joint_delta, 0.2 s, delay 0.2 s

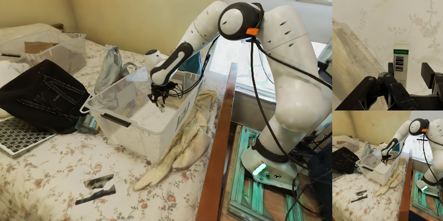R joints -24 45 9 -100 -24 135 40, 601 -197 58, -13 -13 -98, 61 77 -18, 45. Camera 225 560 679, 31 -72 -62, -89 -45 7

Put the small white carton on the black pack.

R510527483514483516502501
